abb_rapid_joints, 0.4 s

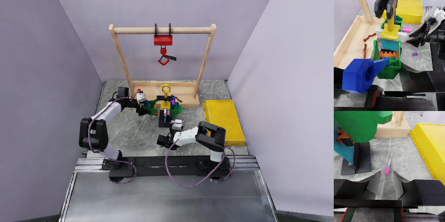R joints 71 106 49 -31 72 78, 228 -89 60, 91 -28 -31, -24 -96 15, 41. L joints -9 90 59 -20 64 48, 331 116 183, 15 -93 -34, -99 -15 -2, 70. Camera -184 0 968, 53 -1 -85, -1 -100 0
T_ROB_R: MoveAbsJ [71.1,105.6,48.9,-31.2,72.2,77.8], vmax, fine, tool0;
T_ROB_R: g_MoveTo 41.1;
T_ROB_L: MoveAbsJ [-9.4,89.9,59.3,-19.8,63.9,48.1], vmax, fine, tool0;
T_ROB_L: g_MoveTo 70.0;

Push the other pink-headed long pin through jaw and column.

T_ROB_R: MoveAbsJ [66.5,111.6,58.7,-51.5,71.7,104.4], vmax, fine, tool0;
T_ROB_R: g_MoveTo 42.9;
T_ROB_L: MoveAbsJ [-9.6,90.2,58.7,-21.5,62.2,48.7], vmax, fine, tool0;
T_ROB_L: g_MoveTo 28.3;
